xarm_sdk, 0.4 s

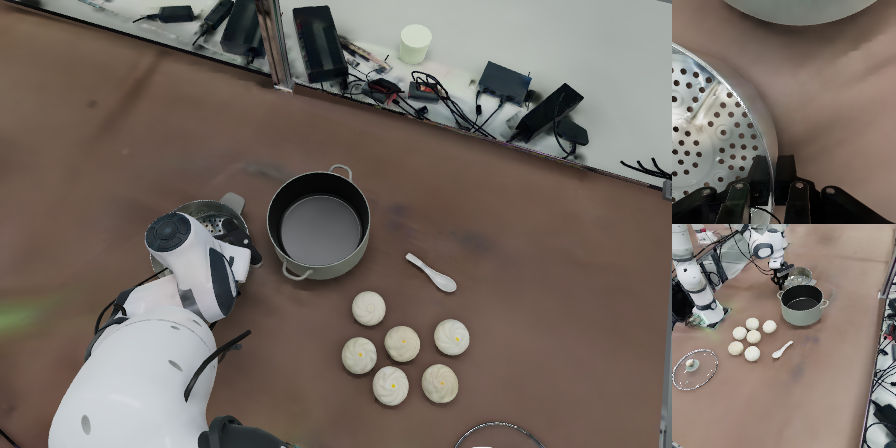R 348 354 58, -1 1 -100, -51 -86 0, 3. Camera 253 40 953, 34 13 -93, 34 -94 -1
arm.set_servo_cartesian([348.0, 354.1, 58.4, -180.0, 0.5, -30.5])
arm.set_gripper_position(34)

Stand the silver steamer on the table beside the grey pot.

arm.set_servo_cartesian([350.9, 353.6, 60.6, -179.9, 0.3, -30.7])
arm.set_gripper_position(0)
